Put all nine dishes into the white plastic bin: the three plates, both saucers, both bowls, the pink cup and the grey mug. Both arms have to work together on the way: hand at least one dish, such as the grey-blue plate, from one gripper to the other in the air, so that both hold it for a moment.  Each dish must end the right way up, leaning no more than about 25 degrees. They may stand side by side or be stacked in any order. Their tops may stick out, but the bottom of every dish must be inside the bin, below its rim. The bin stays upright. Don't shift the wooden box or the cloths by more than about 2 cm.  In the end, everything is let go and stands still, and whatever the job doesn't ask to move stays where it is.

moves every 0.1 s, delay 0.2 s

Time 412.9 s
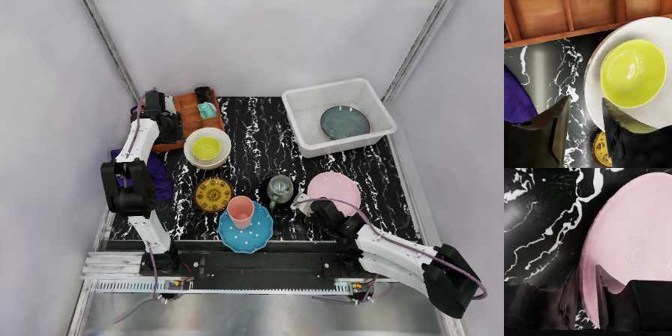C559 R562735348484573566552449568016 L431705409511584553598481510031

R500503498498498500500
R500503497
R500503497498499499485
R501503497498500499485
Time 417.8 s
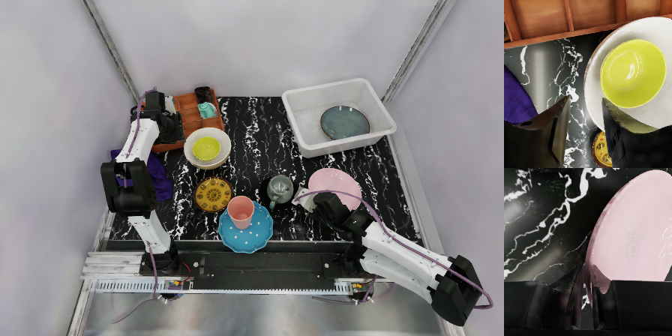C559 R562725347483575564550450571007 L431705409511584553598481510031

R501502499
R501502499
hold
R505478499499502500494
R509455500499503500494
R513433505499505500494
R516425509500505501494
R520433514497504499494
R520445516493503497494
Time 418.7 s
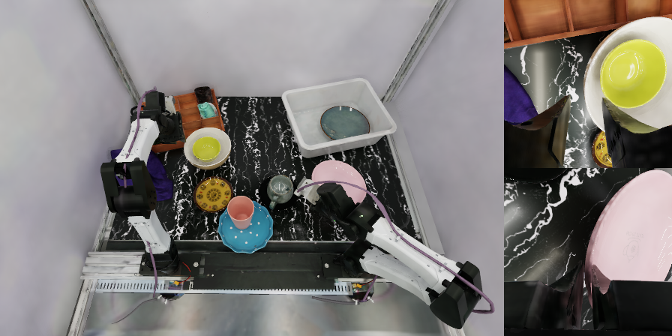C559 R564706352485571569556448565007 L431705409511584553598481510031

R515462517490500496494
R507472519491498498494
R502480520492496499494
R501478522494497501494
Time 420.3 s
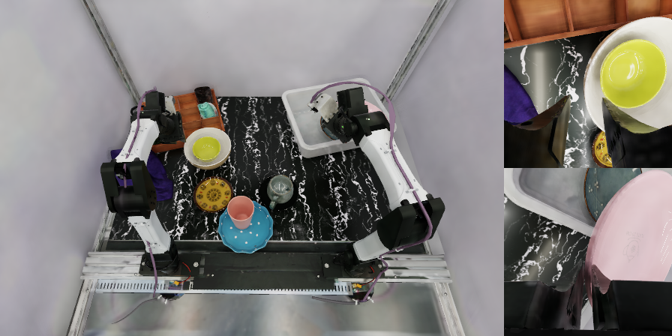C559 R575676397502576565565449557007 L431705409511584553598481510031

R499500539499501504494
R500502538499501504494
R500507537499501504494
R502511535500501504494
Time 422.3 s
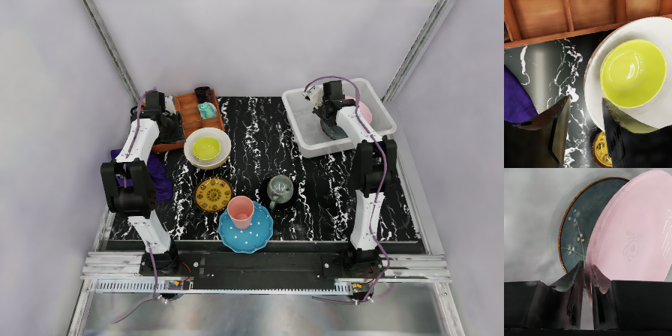C559 R580710436509577563571451550007 L431705409511584553598481510031

R503509502502502503494
R503510501502502503494
R503511501501502503494
R503510501501502503494
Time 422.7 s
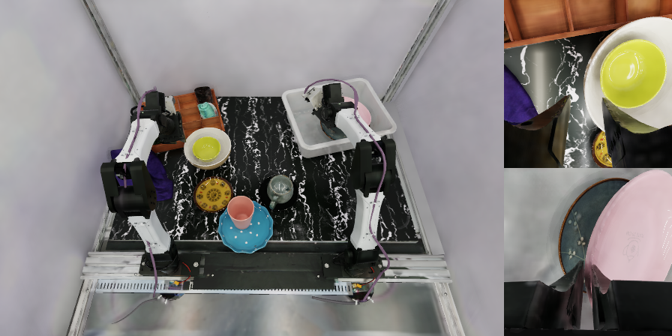C559 R580713437510576564572450549007 L431705409511584553598481510031

R503507501501502503494
R503504500502502503494
R502502499502502503494
R502500499502502503494
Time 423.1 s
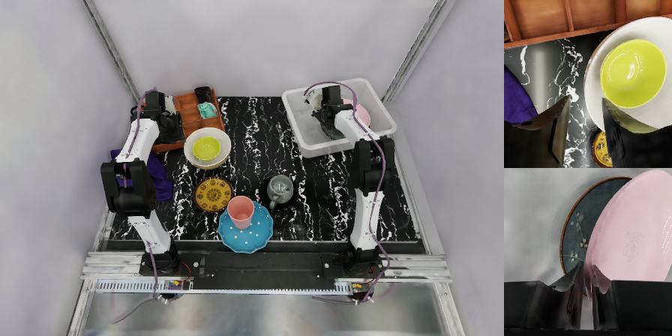C559 R581715437510577563572450549007 L431705409511584553598481510031

R502499499502502503494
R502498499502502503494
R501497499501501503494
R501495499
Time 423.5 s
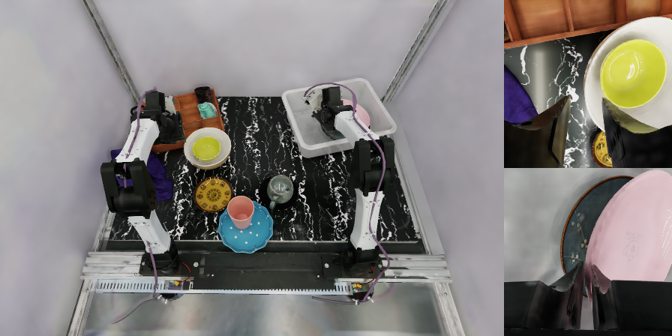C559 R581717437510576564572451548007 L431705409511584553598481510031

R499493500
R497493500
R496493500
R496493501
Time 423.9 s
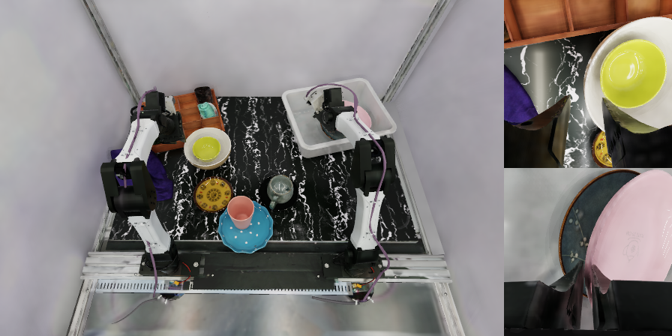C559 R582718437511577563574451546007 L431705409511584553598481510031

R496493500
R497493500
R498493500
R499493500
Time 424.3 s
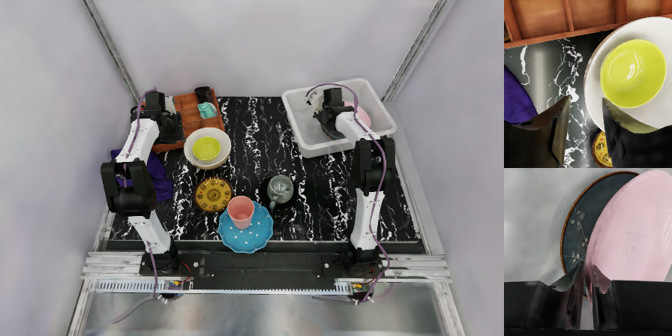C559 R582718437509577563574452547007 L431705409511584553598481510031

R499493500
R499493500
R499495500
R499497500
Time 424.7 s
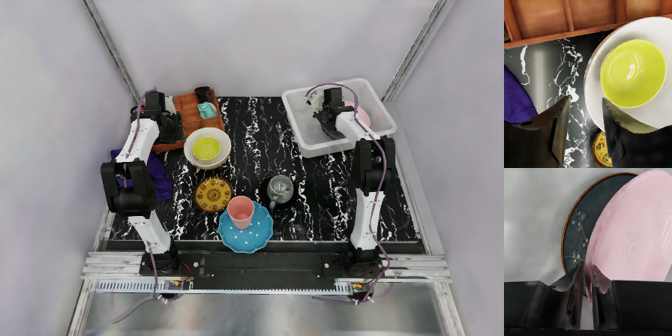C559 R581717437509577564574452547007 L431705409511584553598481510031

hold
hold
hold
R503514499
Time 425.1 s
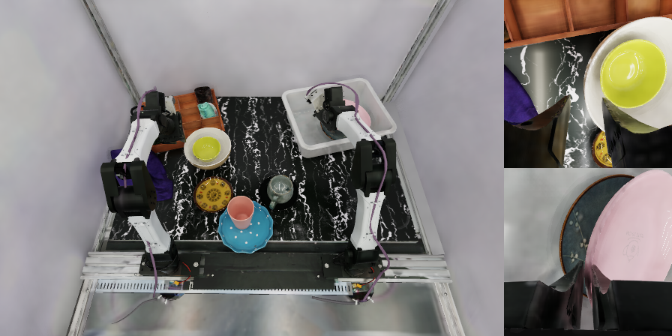C559 R581716437509576564574452547007 L431705409511584553598481510031

R505527499
R505534498
R504538499
R504530501
R504523505
R503520506
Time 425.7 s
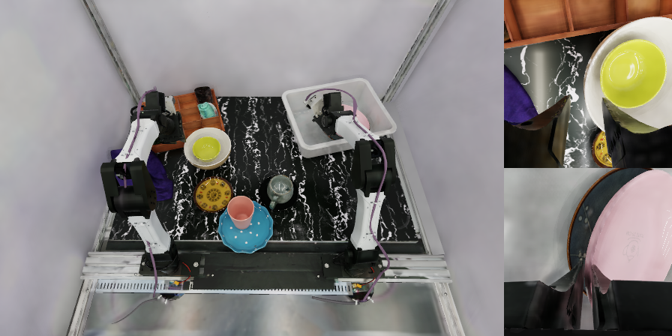C559 R582722435509577563574453547007 L431705409511584553598481510031

R504520504
R502525502499500499514
R501529500498500499507
R502530499498500499511
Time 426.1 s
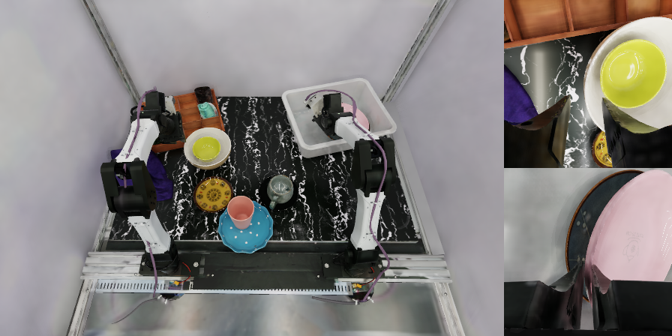C559 R581721436508575566574451546007 L431705409511584553598481510031

R502533495495500499500
R502534492494500499500
R502534491493501499500
R502534491493501499500
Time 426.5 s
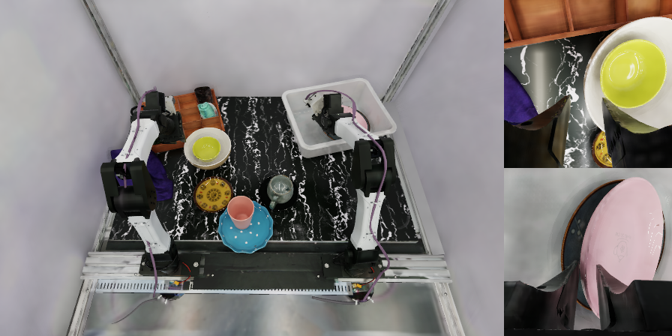C559 R581720438508572569574449544018 L431705409511584553598481510031

R502534491492501499500
R503532492492501499500
R504527494493501500500
R498512491494500500500
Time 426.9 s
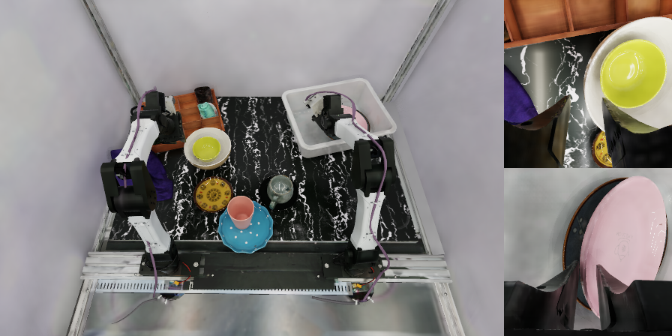C559 R581723438509573568574449544018 L431705409511584553598481510031

R492495489496500500500
R484479487496500500500
R478465486496501500500
R467444489499502503500
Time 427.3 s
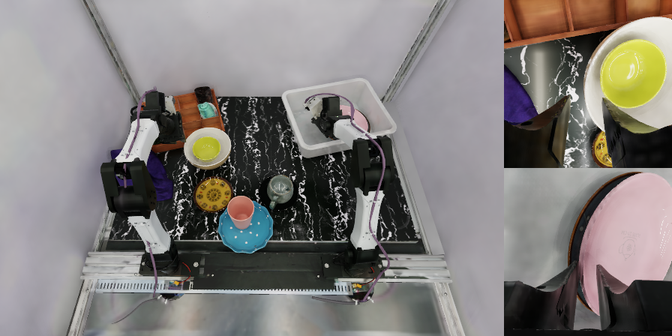C559 R581725437509574566574450545018 L431705409511584553598481510031

R459426494502503507500
R456431487501504510500
R457446478498504511500
R462470464494504511516
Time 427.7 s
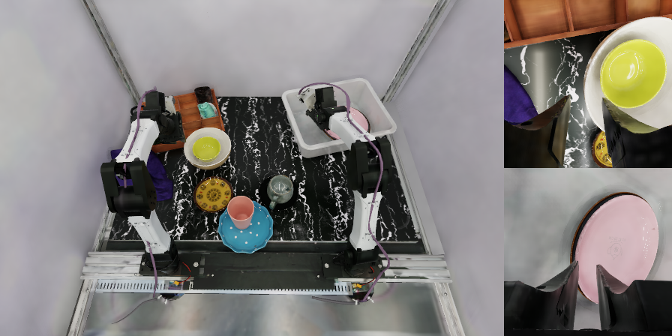C559 R573710439509571570574448543018 L431705409511584553598481510031

R466484457492504511516
R469490452493505510512
R470491450494505510500
R471496447495505510500
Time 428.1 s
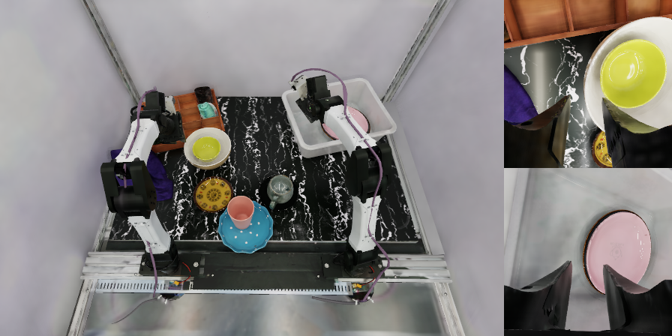C559 R560695434504568573579454539034 L431705409511584553598481510031

R471499448495504511500
R473503448496505511500
R473502451497505511500
R474502452499505511500
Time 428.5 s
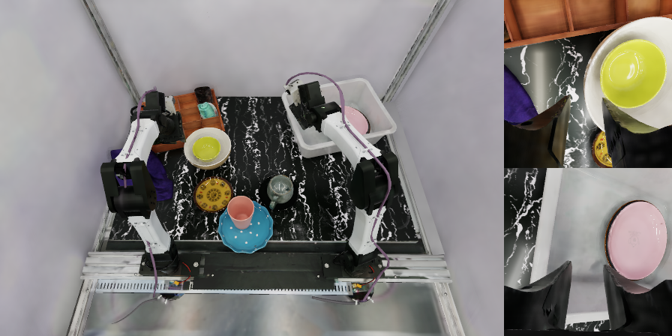C559 R552692422501569573583459538034 L431705409511584553598481510031

R474502453500505512500
R475503453500505512500
R475503454500506512500
R475504455500506512500
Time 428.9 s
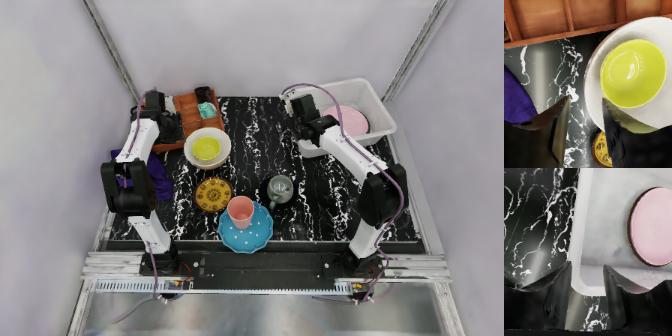C559 R545692409497567574587465535034 L431705409511584553598481510031

R476506455500506511500
R477507454499506511500
R478507455499506511500
R478507455499506511500
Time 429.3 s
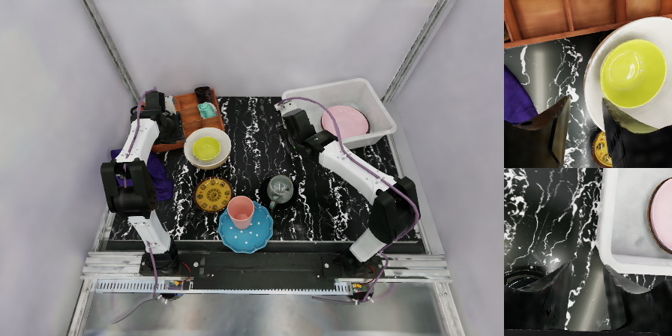C559 R536691395493563577591473531034 L431705409511584553598481510031

R479507455499506510500
R479508456499507510500
R479509456499507509500
R480510457499507509500
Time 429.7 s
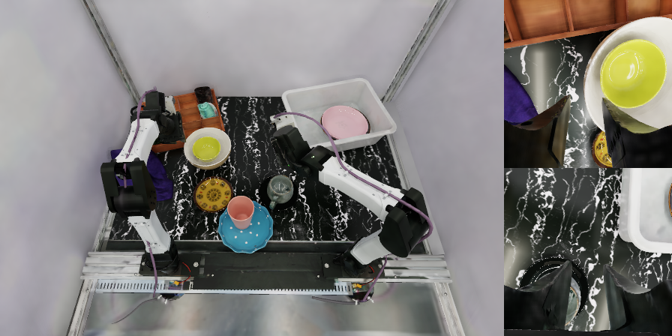C559 R529690384488560579594480529034 L431705409511584553598481510031

R481510457499507508500
R482510458499508507500
R483510458499508507500
R485511458498508506500
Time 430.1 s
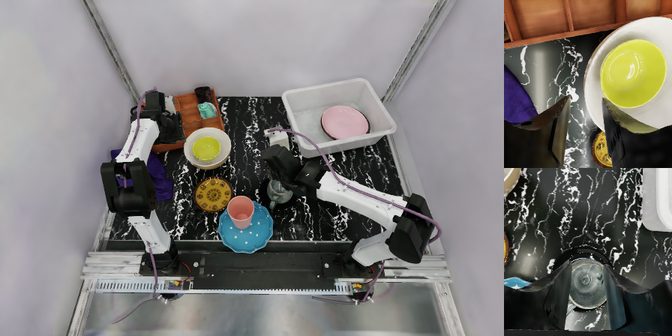C559 R519690372484556581596488527034 L431705409511584553598481510031

R487514458497508504500
R489514460497508502500
R491514464498508501500
R495514473498507499500
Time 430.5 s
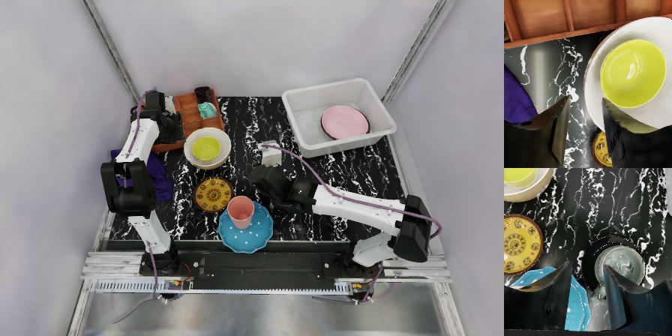C559 R510689360480552583597498525034 L431705409511584553598481510031

R496513479498507497500
R498512483498506496500
R497510484498505496500
R499511485498504495500
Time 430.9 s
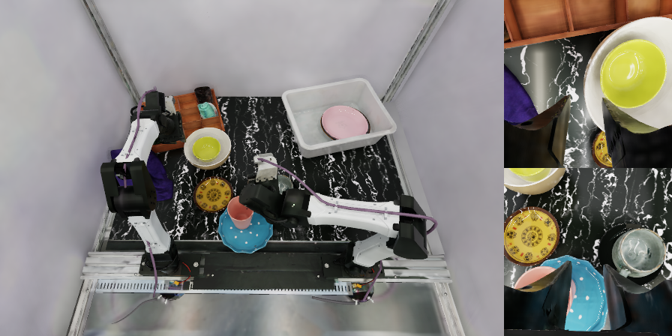C559 R505689352479550584598504522034 L431705409511584553598481510031

R502512487498504494500
R504512490498503493500
R505512491498503493500
R504512491498503492500
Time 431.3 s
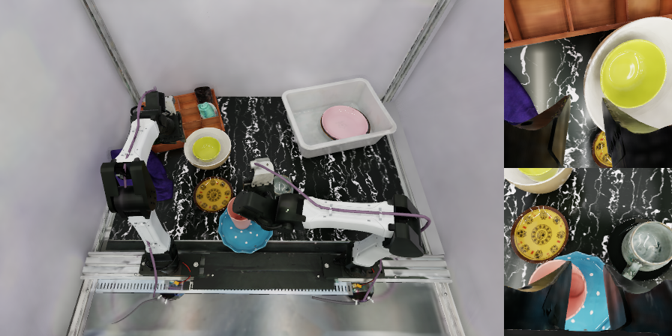C559 R501689348479549585598507520034 L431705409511584553598481510032

R503511490499502493500
R503511489499502492500
R506512492499502492500
R508512495498502492500
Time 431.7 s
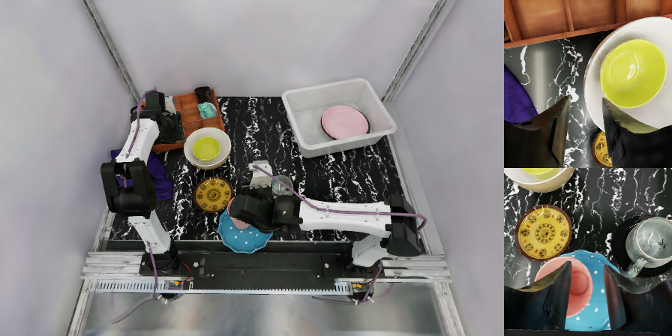C559 R500689346479549585598508519034 L431705409511584553598481510032

R508512497498502491500
R509512497498502491500
R509512497499502491500
R509512497499502491500
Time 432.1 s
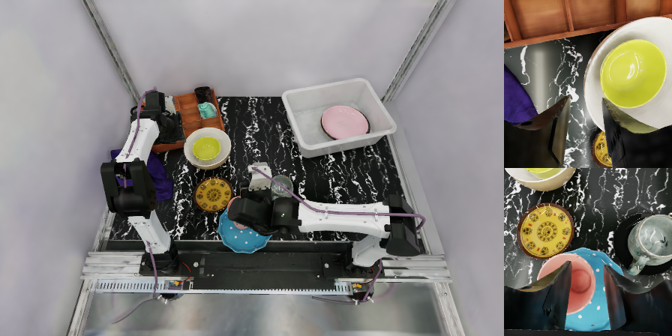C559 R499689345480549585598508519034 L431705409511584553598481510032

R509511497499501492500
R508508497499500493500
R507504498499500495500
R505502499500500497500
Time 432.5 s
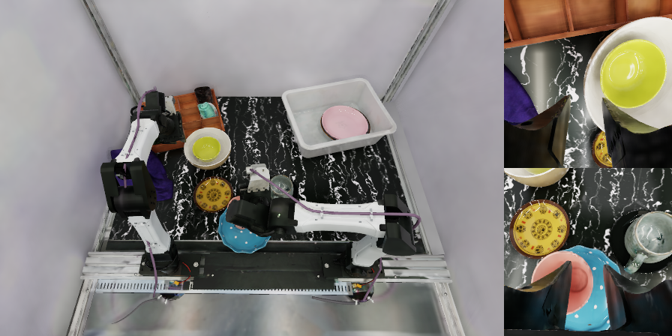C559 R500691345483550585598504517034 L431705409511584553598481510032

R503500500
R501500500
hold
hold
